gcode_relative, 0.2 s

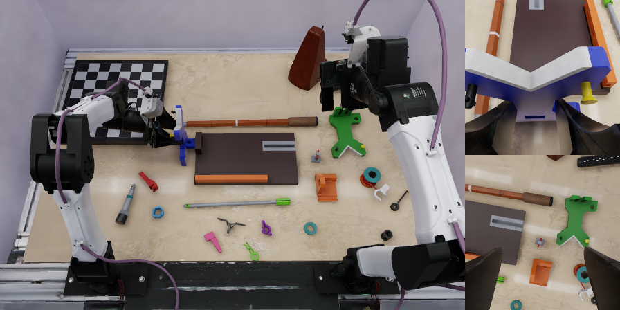R 344 -252 296, 75 13 -65, 18 -98 1, 87. L 374 141 87, 1 -97 -24, -100 -1 1, 40. Camera -165 -13 957, 48 1 -88, 0 -100 -1

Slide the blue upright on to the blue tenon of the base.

T2 G91 G1 X0.0 Y-1.3 Z1.3 A-1.2 B-0.3 C0.4 S28.3
